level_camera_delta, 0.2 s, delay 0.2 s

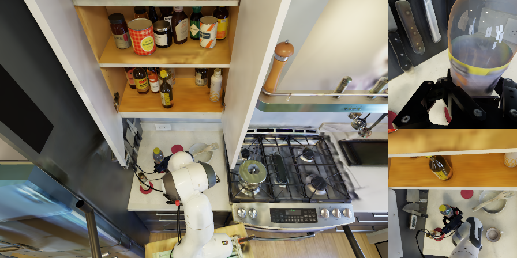R -243 1310 709, -64 39 67, 72 1 69, 63. Camera 1407, 0 80 60, 100 0 0

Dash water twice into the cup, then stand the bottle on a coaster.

R502504499499499499526
